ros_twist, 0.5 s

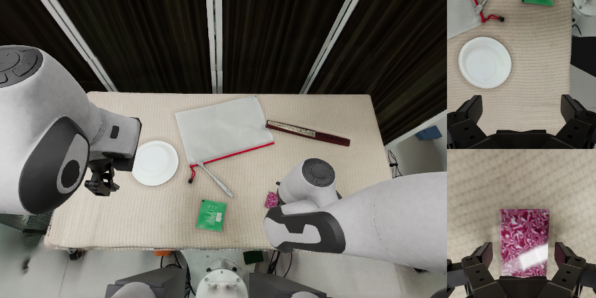R 332 -181 24, 0 0 -100, -95 32 0, 70. L 328 253 312, 1 2 -100, -100 1 -1, 85. Camera 164 26 835, 39 -1 -92, 5 -100 3

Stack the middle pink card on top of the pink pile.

right_twist: {linear: {x: 0.000, y: 0.000, z: 0.130}, angular: {x: 0.00, y: 0.00, z: 0.00}}
right_gripper: {position: 0.070}
left_twist: {linear: {x: 0.000, y: 0.000, z: 0.000}, angular: {x: 0.00, y: 0.00, z: 0.00}}
left_gripper: {position: 0.085}
